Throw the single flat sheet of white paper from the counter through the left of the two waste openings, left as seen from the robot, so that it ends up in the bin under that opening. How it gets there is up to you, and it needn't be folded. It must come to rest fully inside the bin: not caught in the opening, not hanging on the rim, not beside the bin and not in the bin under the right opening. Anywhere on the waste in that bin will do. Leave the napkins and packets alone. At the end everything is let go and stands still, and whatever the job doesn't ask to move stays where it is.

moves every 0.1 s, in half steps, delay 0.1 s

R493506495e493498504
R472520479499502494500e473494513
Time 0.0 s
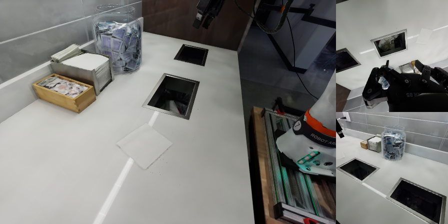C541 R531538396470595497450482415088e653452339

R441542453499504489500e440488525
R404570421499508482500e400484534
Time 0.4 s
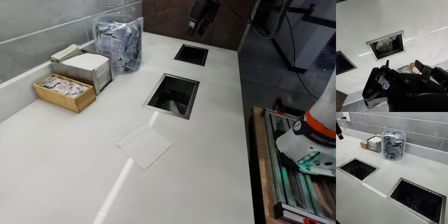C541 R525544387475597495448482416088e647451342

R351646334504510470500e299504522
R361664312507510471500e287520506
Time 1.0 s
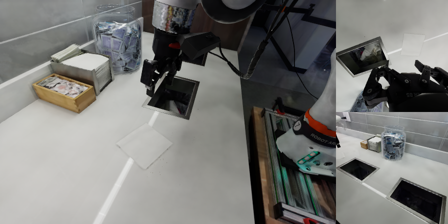C541 R502573349493600497442494419088e613453343

R456616355506508487500e383548461
R467588397507506492500e412540467
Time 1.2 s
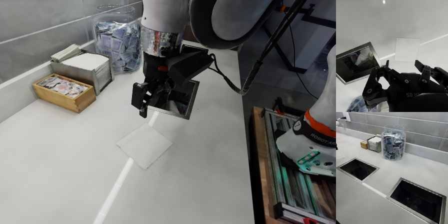C541 R500582336497600498441497419088e604455341

R473552453505504497500e445528481
R475520493
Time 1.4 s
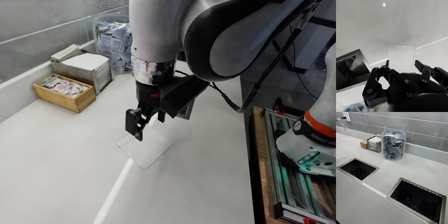C541 R499590326500600499440499420088e598458339

R479500512
R483492514
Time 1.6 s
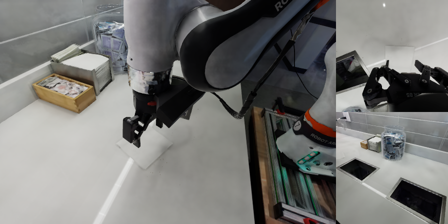C541 R498592325501600499440500420088e596459338

R488492511
R492496509
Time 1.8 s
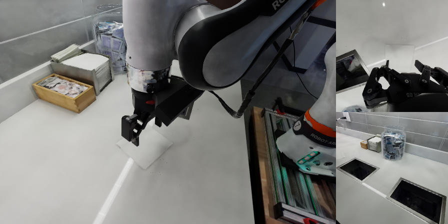C541 R497591326500600499440499420088e596459338

R492498507
R496498505
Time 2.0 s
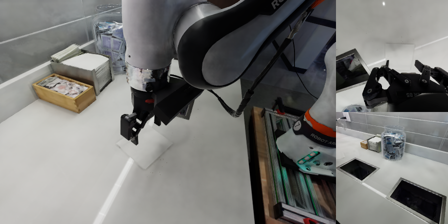C541 R497591326500600500440500420088e596459338

hold
hold
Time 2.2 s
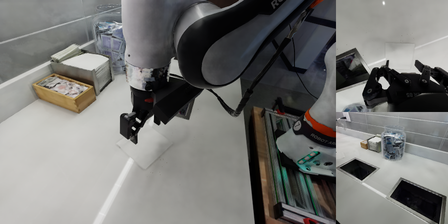C541 R496591327500600500439500421088e596459338

hold
hold
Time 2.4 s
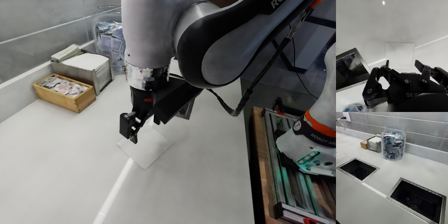C541 R496591327500600500439500421088e595460338

R496518498500502500500
R492540498500506500500
R490558499
R490566499
